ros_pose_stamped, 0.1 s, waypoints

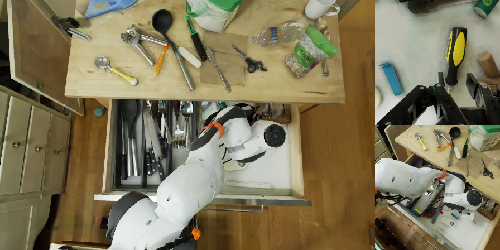R 622 -442 67, 22 2 -98, 93 -31 20, 40. Camera 412 -212 1127, 19 2 -98, 10 -100 0
pose: {position: {x: 0.6219, y: -0.4418, z: 0.0675}, orientation: {x: 0.804, y: 0.585, z: 0.096, w: 0.055}}
gripper: {position: 0.0399}

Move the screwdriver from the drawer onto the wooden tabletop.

pose: {position: {x: 0.6268, y: -0.4435, z: 0.0544}, orientation: {x: 0.802, y: 0.586, z: 0.095, w: 0.060}}
gripper: {position: 0.0402}
